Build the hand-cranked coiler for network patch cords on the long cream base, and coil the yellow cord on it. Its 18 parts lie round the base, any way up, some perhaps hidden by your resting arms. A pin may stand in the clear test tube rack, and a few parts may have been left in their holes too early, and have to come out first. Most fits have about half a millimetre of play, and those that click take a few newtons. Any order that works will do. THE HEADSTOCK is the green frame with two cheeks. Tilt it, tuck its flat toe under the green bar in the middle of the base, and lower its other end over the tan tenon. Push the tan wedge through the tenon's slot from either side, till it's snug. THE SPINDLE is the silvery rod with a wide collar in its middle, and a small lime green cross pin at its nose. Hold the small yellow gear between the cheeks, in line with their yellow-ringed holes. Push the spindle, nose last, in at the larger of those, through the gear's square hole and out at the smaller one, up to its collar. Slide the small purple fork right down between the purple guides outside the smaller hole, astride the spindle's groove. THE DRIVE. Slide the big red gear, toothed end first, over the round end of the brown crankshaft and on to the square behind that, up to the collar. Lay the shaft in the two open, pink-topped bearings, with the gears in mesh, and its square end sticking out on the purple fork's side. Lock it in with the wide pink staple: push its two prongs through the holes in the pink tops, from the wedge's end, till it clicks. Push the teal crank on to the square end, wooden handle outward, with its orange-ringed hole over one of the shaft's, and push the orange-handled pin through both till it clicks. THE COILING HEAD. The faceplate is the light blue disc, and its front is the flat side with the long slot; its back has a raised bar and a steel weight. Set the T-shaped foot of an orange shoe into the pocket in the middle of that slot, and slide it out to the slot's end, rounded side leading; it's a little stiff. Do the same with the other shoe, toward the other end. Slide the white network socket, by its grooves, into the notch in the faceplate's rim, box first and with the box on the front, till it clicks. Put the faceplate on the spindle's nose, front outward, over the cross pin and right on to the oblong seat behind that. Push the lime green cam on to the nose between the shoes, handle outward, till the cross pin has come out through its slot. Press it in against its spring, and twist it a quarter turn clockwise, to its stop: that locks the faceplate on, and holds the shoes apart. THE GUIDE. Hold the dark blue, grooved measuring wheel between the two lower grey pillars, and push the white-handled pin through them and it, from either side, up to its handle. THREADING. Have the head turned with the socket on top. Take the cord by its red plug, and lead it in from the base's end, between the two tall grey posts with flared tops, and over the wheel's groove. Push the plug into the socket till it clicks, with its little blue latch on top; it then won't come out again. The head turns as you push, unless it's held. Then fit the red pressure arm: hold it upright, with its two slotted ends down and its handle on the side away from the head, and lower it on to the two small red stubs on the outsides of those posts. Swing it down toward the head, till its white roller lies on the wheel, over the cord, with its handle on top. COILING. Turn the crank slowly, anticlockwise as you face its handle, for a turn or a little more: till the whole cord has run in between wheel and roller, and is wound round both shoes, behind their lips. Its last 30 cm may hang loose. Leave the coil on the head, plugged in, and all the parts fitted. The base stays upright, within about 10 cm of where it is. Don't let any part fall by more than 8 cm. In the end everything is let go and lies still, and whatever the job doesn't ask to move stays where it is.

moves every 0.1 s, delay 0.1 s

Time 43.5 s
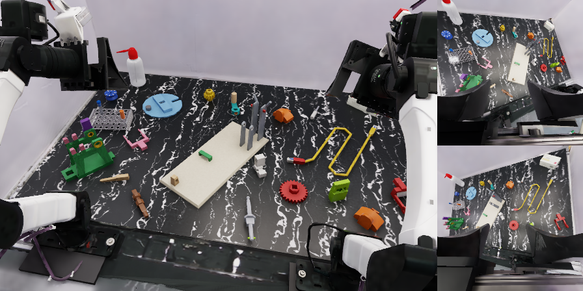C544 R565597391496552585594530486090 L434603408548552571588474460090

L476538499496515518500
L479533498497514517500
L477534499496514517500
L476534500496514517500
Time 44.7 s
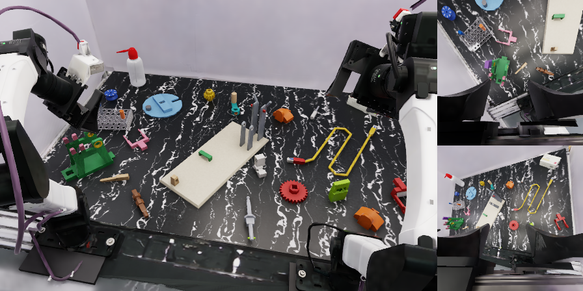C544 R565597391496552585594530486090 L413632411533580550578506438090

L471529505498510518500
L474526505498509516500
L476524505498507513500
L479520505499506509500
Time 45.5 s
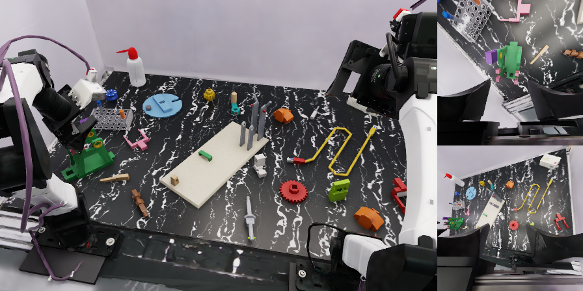C544 R565597391496552585594530486090 L401646413521588542566518428090

L491510499
L492511497498499499500
L493510497
L494511497497499498500
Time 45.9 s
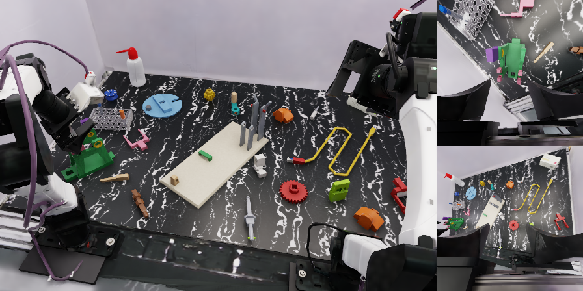C544 R565597391496552585594530486090 L398648413520589541567519428090

L496509497
L499506497
L500504497
L501503497
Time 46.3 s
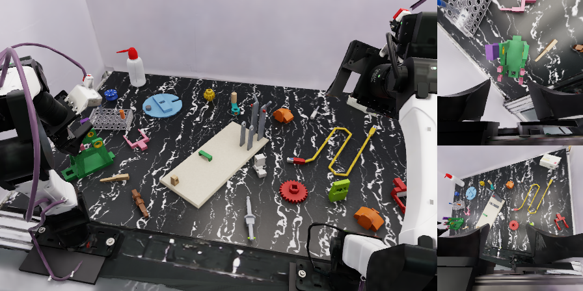C544 R565597391496552585594530486090 L397650413520590540567518428090

L501503497
L502503497
L502503498
L502502498
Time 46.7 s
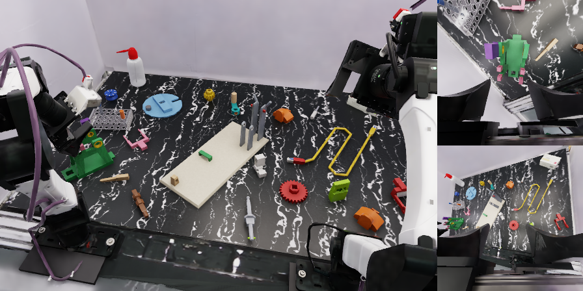C544 R565597391496552585594530486090 L397650412520590540567517428090

L502500499
L502500500
L503500500
L502500500
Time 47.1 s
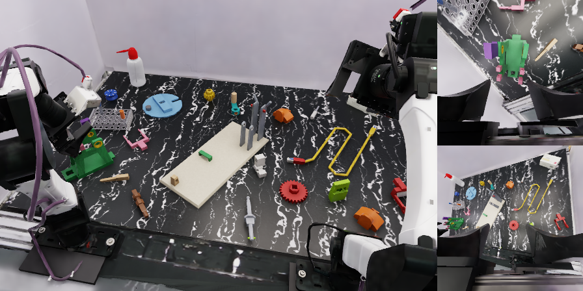C544 R565597391496552585594530486090 L397651412520590540567517428090

hold
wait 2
L504503501498502499500
L507505503497503499500
L509508504495504498500
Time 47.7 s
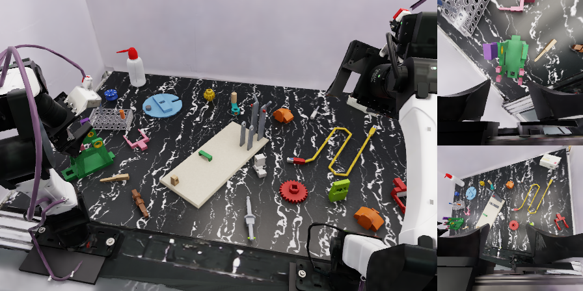C544 R565597391496552585594530486090 L397651412522590539567515428090

L509508506495505498500
L507508506495504498500
L506507507495504499500
L505504507497503499500
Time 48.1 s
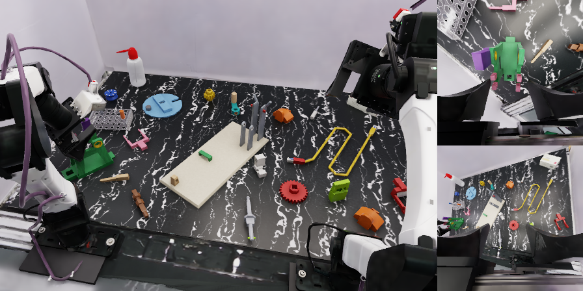C544 R565597391496552585594530486090 L400656413526592530564506424090

L504502508498503499500
L502500508498502500500
L502501509498503500500
L502500510498503500500
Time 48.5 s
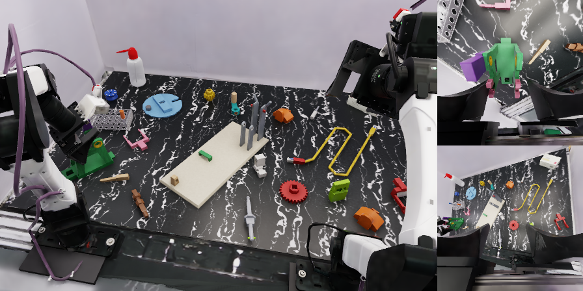C544 R565597391496552585594530486090 L401660413529593524563500422090

L501498509
L500495508
L499493508
L499492508503501501500
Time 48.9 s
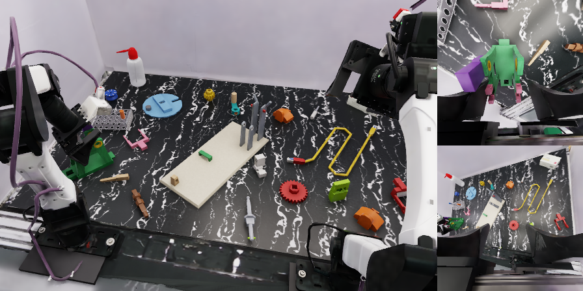C544 R565597391496552585594530486090 L402661413530593521562498421090

L499492508503501501500
L499492508503501501500
L499493506
L500496503
hold
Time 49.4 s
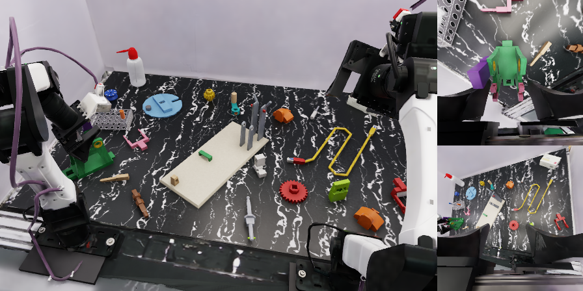C544 R565597391496552585594530486090 L401659415530593523561500421090

hold
hold
L500500500500500500460
L500500500500500500460
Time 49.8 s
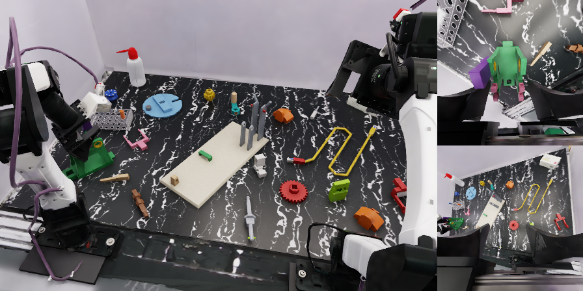C544 R565597391496552585594530486090 L402659415530593523561500421079

L500500500500500500460
L500500500500500500460
L500500500500500500460
L500500500500500500460
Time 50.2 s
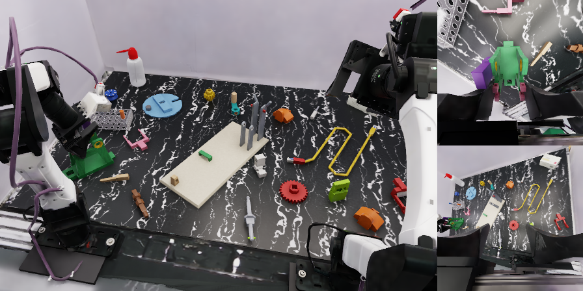C544 R565597391496552585594530486090 L401659415529593524561501421062

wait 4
L502490495498500499490
L503480491496500499490
L503471492496500499490
L502466494
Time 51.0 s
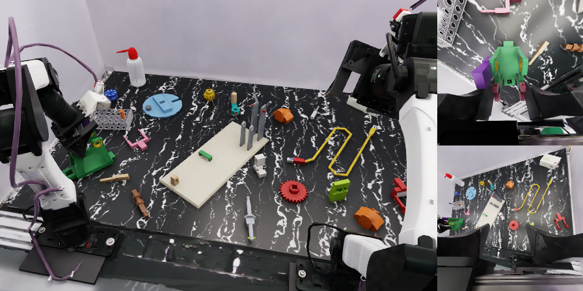C544 R565597391496552585594530486090 L402655415530593521561498421062

L502466494498499500490
L501466493
L506469494498496501490
L511470496499493503490
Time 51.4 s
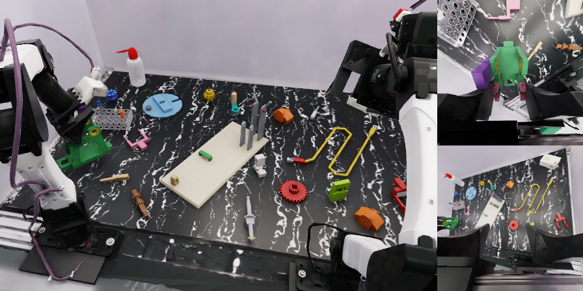C544 R565597391496552585594530486090 L402645416530593522561499421062

L525481495498491504490
L534489493498489506490
L533495493498488506490
L532500491498486506490
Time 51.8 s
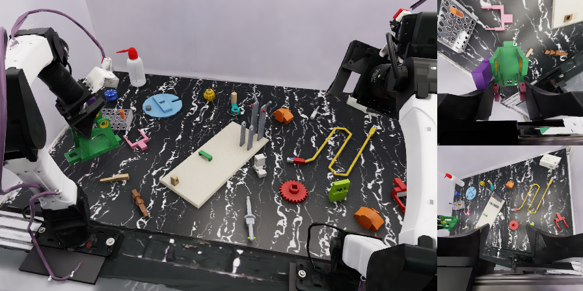C544 R565597391496552585594530486090 L414640415528594520561499421062

L531505491497485506490
L532508492497485506490
L536507494498486506490
L535506495499486506490
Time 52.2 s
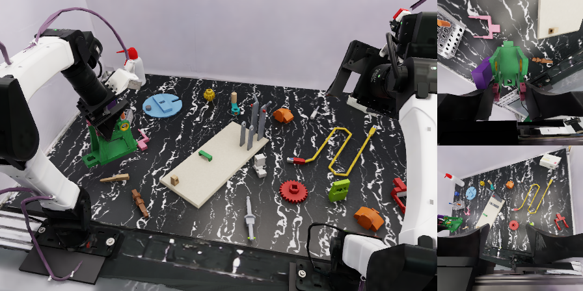C544 R565597391496552585594530486090 L427640411524596517565497424062

L535507496499486506490
L536508497499486506490
L536508499499486506490
L537506501500487506490
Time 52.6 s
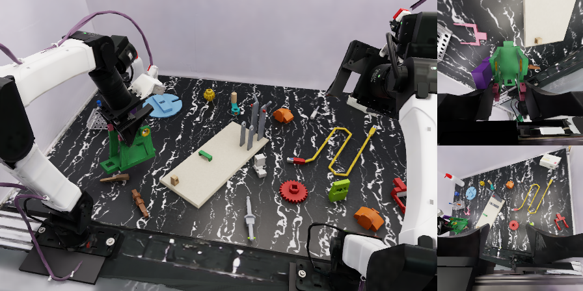C544 R565597391496552585594530486090 L441643407519597512568496427062

L538502503502487505490
L540500505503487504490
L540500505503488504490
L541501505502488504490
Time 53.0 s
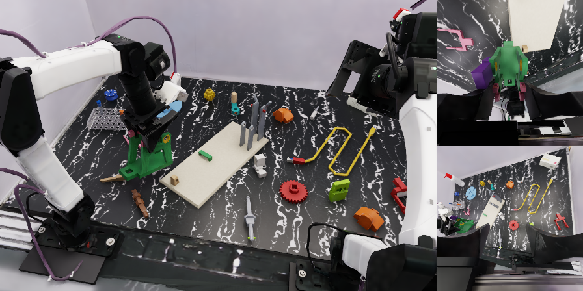C544 R565597391496552585594530486090 L453644404515598509570495429062

L541501504502489504490
L540501503502489504490
L525500504503491504490
L520502507503492503490
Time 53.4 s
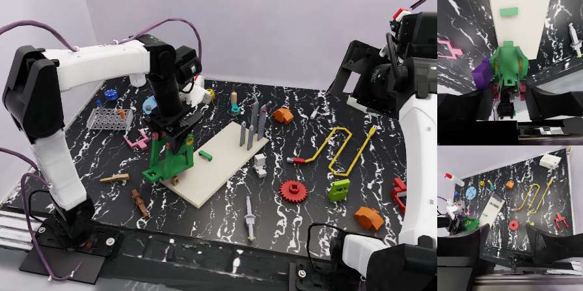C544 R565597391496552585594530486090 L469645403513599507573495432062

L515504510503493503490
L516504512504494503490
L516505511504495503490
L511503509504496502490
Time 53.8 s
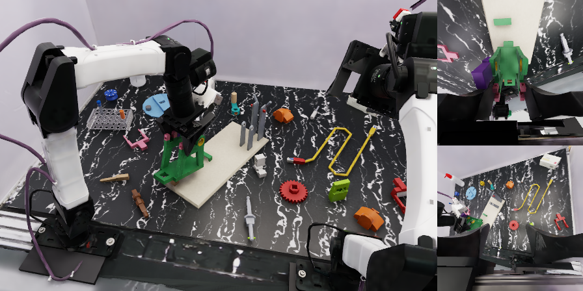C544 R565597391496552585594530486090 L474647404511599506575495434062

L505503512505496502490
L500504515505496502490
L499505517505497502490
L499506518505497501490
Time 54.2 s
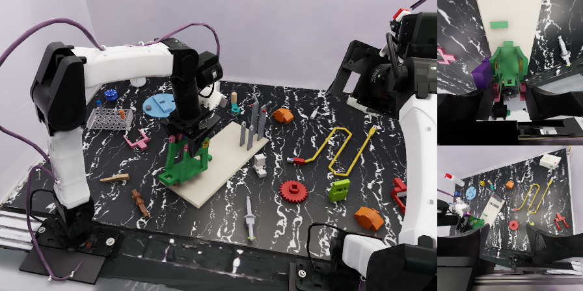C544 R565597391496552585594530486090 L476648404510599505576495435062

L499505519505497501490
L498505521505497501490
L497504520505497501490
L498503517505498501490
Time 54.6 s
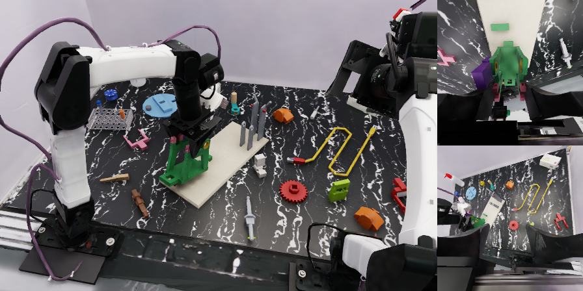C544 R565597391496552585594530486090 L476650406509599504576496436062

L498500515506498500490
L498499514506498500490
L498499513506498501490
L497499513505498501490
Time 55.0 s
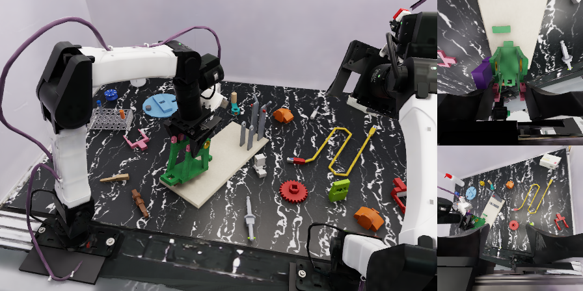C544 R565597391496552585594530486090 L477650406510599505576496436062

L497499511505498501490
L497499509504499501490
L499499506
L500499503
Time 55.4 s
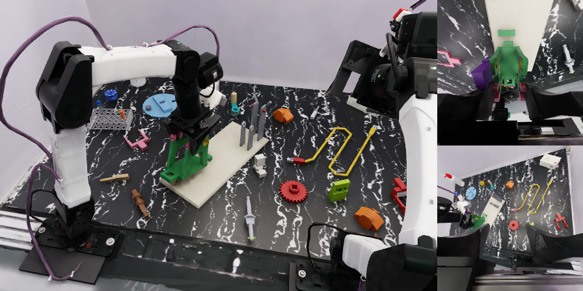C544 R565597391496552585594530486090 L476650409508599509577499437062

hold
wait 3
L502502501
L503504502
L504505503
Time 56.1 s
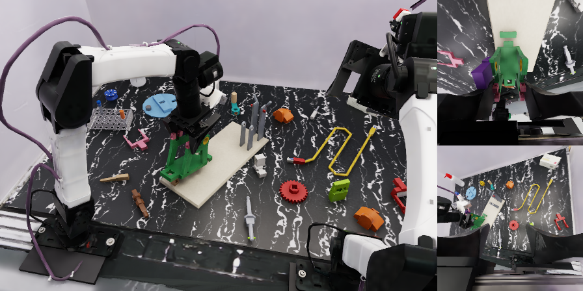C544 R565597391496552585594530486090 L476650410509599510577500436062

L503505503
L502504502
L501502501
hold
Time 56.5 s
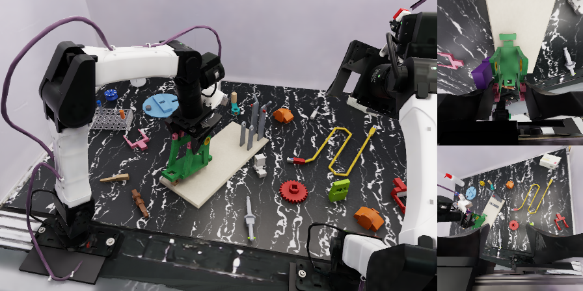C544 R565597391496552585594530486090 L477651411508599510577500436062

hold
L501503501501500499490
L502505502
L503506503
L503506503
L504506505
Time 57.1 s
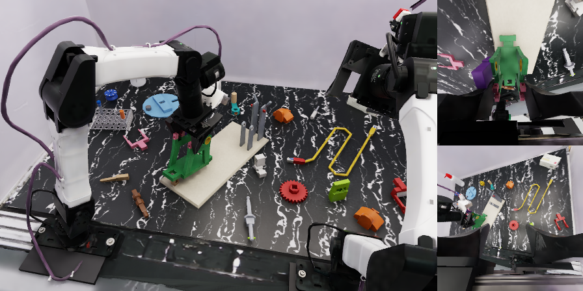C544 R565597391496552585594530486090 L477651411509599510577500436062

L505505506
L504503505
L502501503
hold
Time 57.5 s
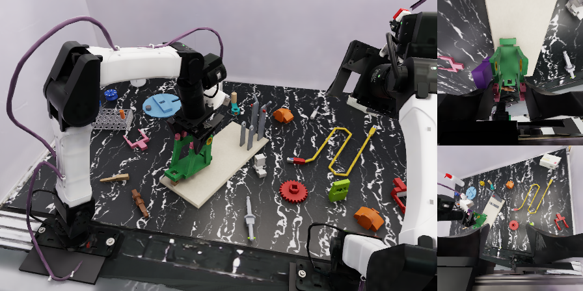C544 R565597391496552585594530486090 L478653412509599510577500436062

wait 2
L503500501501501499490
L505500501502501498490
L505501501504501496490
L504502499506501495490
L503503498508501493490
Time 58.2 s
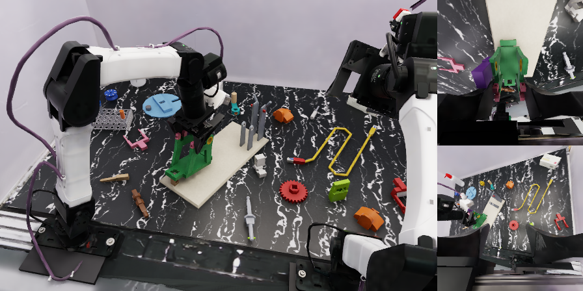C544 R565597391496552585594530486090 L478653413510599512577500436062

L502503497509501492490
L502504497509500493490
L502504497509500493490
L502505497509500493490
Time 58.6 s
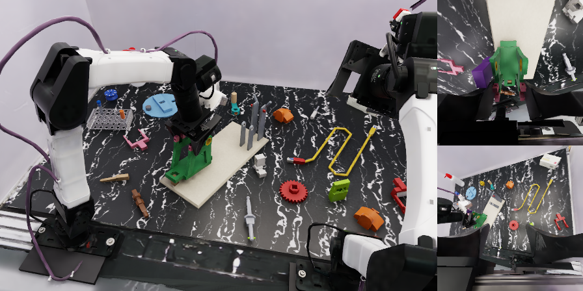C544 R565597391496552585594530486090 L477654412515597517577499436062

L502505498510500493490
L502505498510500493490
L502506497510500493490
L501506497508500494490
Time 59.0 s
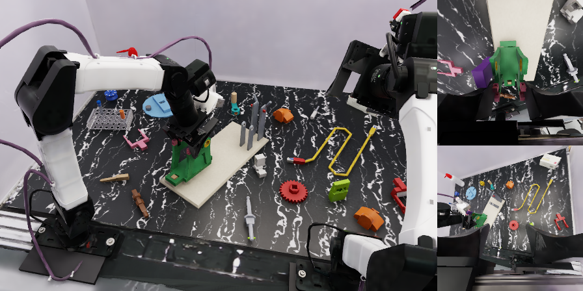C544 R565597391496552585594530486090 L476655411520595524577500436062

L500506496507500495490
L499506496505500497490
L498507494504500498490
L499506495503500498490
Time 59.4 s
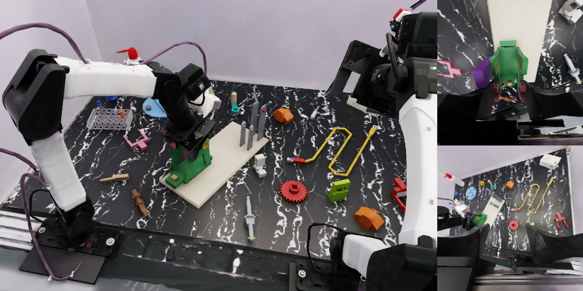C544 R565597391496552585594530486090 L476656410523593527577500436062

L499505496503500499490
L499505496
L500505496
L500504496
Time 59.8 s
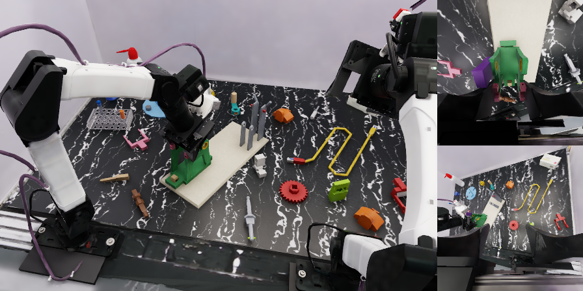C544 R565597391496552585594530486090 L476656410524593528577500436062

L500504496
L500504497
L500504498
L500503498
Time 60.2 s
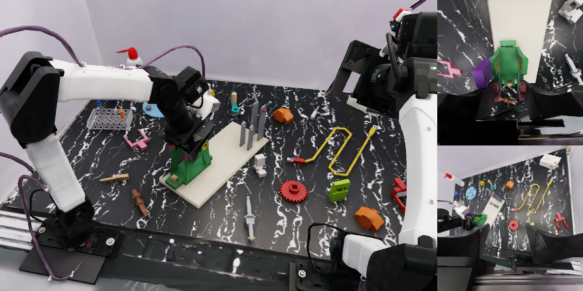C544 R565597391496552585594530486090 L475657409524592530577501436062

L500503499
L500503499
L500503499
L500503499
L500503499
L500503499
L500503499
L500503499
L500503499
L500501499499500500522
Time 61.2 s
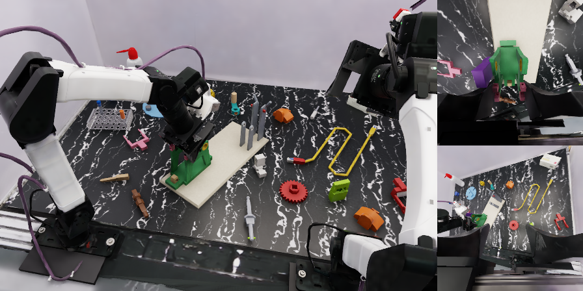C544 R565597391496552585594530486090 L475657409525592531577501436062

L501500499500500500522
L501500499500500500521
hold
L498499499
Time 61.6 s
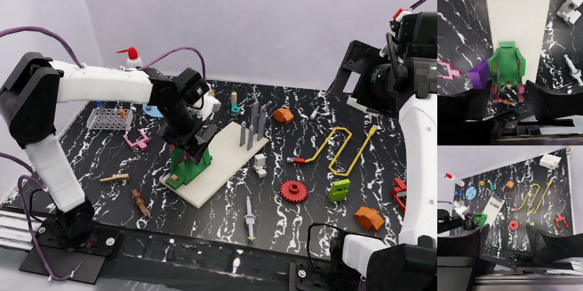C544 R565597391496552585594530486090 L477657409526591531576501435083

L497499499
L497499499
L497499499
L497499499
L497499499
